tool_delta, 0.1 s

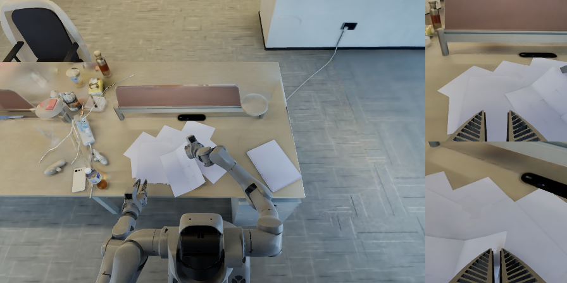R -164 1281 767, -38 71 59, 84 0 54, 8. L -380 1193 501, -1 47 88, 100 0 1, 26. Camera 1385, -1 85 53, 100 1 0

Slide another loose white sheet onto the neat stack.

R470559477501499499492 L500500500500500500501
